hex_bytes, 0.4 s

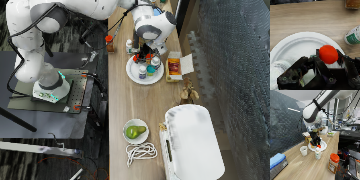R 8 893 652, -44 90 4, 4 -2 100, 38. Camera 931, 0 89 45, 100 0 0

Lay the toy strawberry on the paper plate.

8018008078037FF7F1FFE
